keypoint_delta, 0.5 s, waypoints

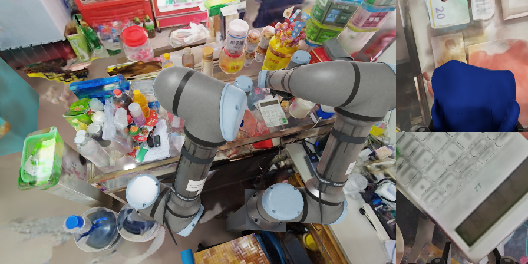R 463 980 725, 0 100 0, -85 0 53, 45. L 193 987 580, 0 100 0, -11 0 99, 74. Camera 994, 1 89 46, 100 -1 0

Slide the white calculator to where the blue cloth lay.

R500500500500500500500500500 L500494499502499472496499528
